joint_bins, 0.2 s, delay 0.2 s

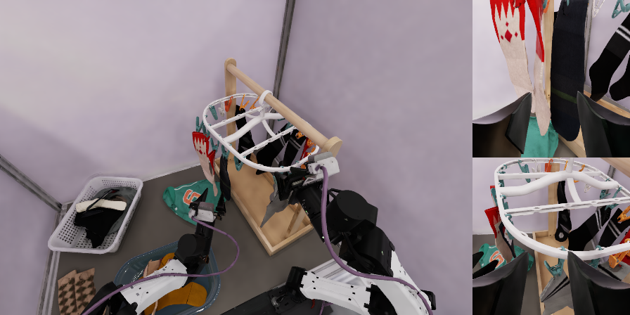R joints 38 41 84 -36 39 -5, 209 -294 487, 100 -4 7, -4 -100 0, 42. L joints -60 109 65 70 -25 13, 341 -122 302, 78 -49 38, -53 -85 -1, 51. Camera -59 -41 916, 63 -26 -73, -38 -92 0

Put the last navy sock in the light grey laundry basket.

128 128 128 128 128 128 124 126 132 132 129 127 129 154
